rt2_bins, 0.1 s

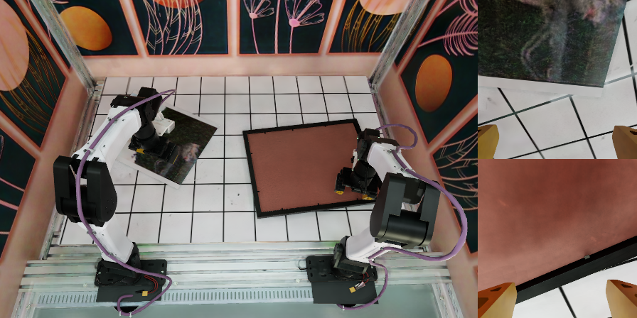R 219 -371 50, -8 -6 -99, -30 -95 8, 63. L 327 243 124, 5 -1 -100, -37 -93 -1, 78. Camera -165 1 948, 50 -1 -87, -2 -100 0

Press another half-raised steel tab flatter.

0 128 128 128 128 128 128 85 128 128 128 128 128 128 37
